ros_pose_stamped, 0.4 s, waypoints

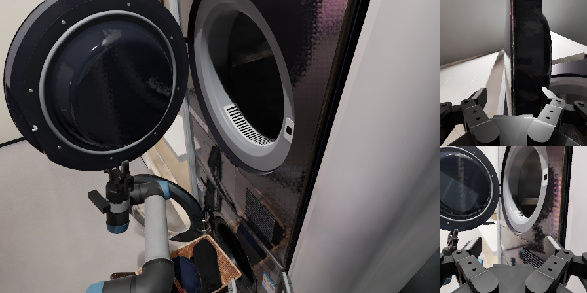R 122 78 1190, 81 58 9, 59 -81 1, 85. L 301 618 1096, 25 -7 97, -25 -97 0, 71. Camera -127 11 1735, 65 37 -66, 49 -87 -1
right_pose: {position: {x: 0.1217, y: 0.0778, z: 1.1903}, orientation: {x: -0.640, y: -0.209, z: -0.704, w: 0.226}}
right_gripper: {position: 0.0850}
left_pose: {position: {x: 0.3011, y: 0.6178, z: 1.0963}, orientation: {x: 0.129, y: -0.017, z: 0.983, w: 0.126}}
left_gripper: {position: 0.0707}

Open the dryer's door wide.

right_pose: {position: {x: 0.1217, y: 0.0774, z: 1.1902}, orientation: {x: -0.641, y: -0.209, z: -0.704, w: 0.225}}
left_pose: {position: {x: 0.3109, y: 0.6401, z: 1.0946}, orientation: {x: 0.135, y: -0.022, z: 0.977, w: 0.162}}
left_gripper: {position: 0.0709}
